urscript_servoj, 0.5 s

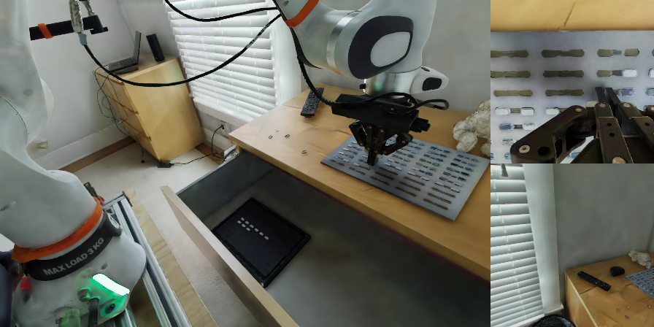R joints -23 32 6 -111 -6 142 -17, 593 -186 22, 0 0 -100, -6 100 0, 5. Camera 121 -403 407, 40 69 -60, 79 -60 -16
servoj([-0.4044, 0.5565, 0.1057, -1.9321, -0.1023, 2.4869, -0.3042])
rq_move(240)

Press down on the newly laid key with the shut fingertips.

servoj([-0.4061, 0.5413, 0.1070, -1.9417, -0.1004, 2.4813, -0.3058])
rq_move(254)
